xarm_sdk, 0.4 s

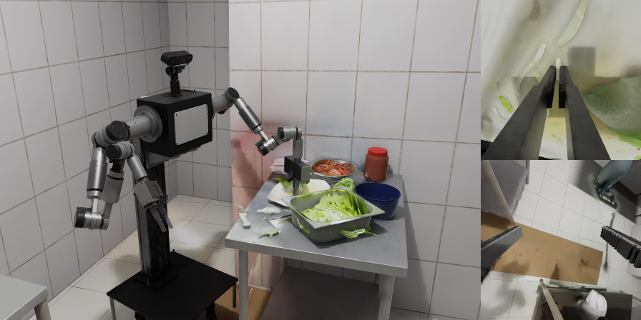R 402 -414 118, 59 -4 -80, 46 -80 38, 92. L 565 252 25, 0 1 -100, -85 53 0, 5. Base. Camera 1370 -1352 851, -54 77 -34, 82 57 0
right.set_servo_cartesian([401.6, -414.4, 117.8, 154.6, -27.2, 42.4])
right.set_gripper_position(850)
left.set_servo_cartesian([565.5, 252.0, 25.1, 179.8, 0.2, -122.2])
left.set_gripper_position(45)
base.move(0.0, 0.0, 0.0)

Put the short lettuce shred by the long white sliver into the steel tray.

right.set_servo_cartesian([401.6, -414.4, 117.8, 154.5, -27.2, 42.5])
left.set_servo_cartesian([596.6, 235.1, 95.8, 182.9, 0.6, -122.0])
left.set_gripper_position(29)
base.move(0.0, 0.0, 0.1)
